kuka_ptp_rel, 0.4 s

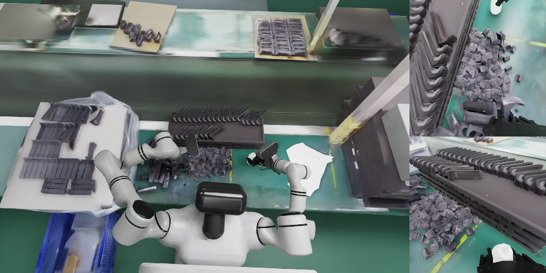R joints 11 113 -76 -100 -133 -82 139, 392 -195 62, 48 42 -77, 65 -76 0, 38. L joints -49 -83 114 108 110 96 -173, 307 136 116, 12 -15 -98, -96 -27 -7, 12. Camera -108 30 1233, 46 2 -89, 6 -100 1

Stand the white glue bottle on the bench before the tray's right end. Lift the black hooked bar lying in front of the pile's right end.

R: PTP_REL {A1 -0.94, A2 -2.33, A3 -3.49, A4 0.79, A5 1.66, A6 3.38, A7 1.50}
R: GRIP(28.4)
L: PTP_REL {A1 4.26, A2 1.84, A3 -3.02, A4 2.26, A5 -0.60, A6 -3.63, A7 3.78}
L: GRIP(0.0)
